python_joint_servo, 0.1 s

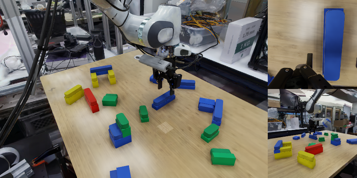R joints 12 39 -5 -94 2 133 0, 678 83 70, -1 -4 -100, -10 99 -3, 65. Camera 222 -383 512, 44 71 -56, 83 -55 -5
arm.servo_j([0.207, 0.681, -0.086, -1.641, 0.032, 2.325, 0.000])
arm.gripper.move(0.065)

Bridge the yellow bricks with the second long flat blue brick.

arm.servo_j([0.173, 0.650, -0.054, -1.698, 0.058, 2.362, -0.047])
arm.gripper.move(0.066)
